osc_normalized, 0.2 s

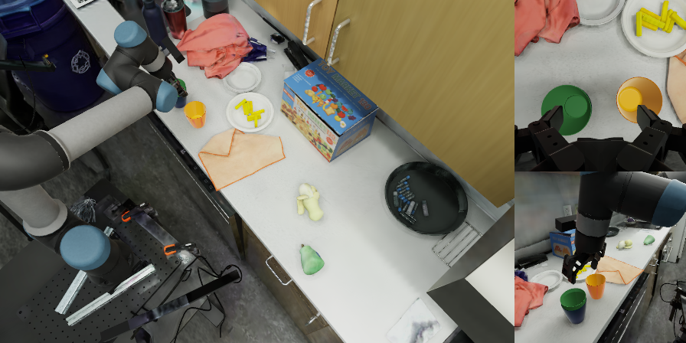R 555 192 147, 31 -9 -95, -28 -96 0, 85. Camera 106 -534 1120, 34 29 -89, 64 -76 0

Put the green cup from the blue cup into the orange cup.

[0.040, 0.127, 0.082, 0.061, 0.213, 0.002, -1.00]
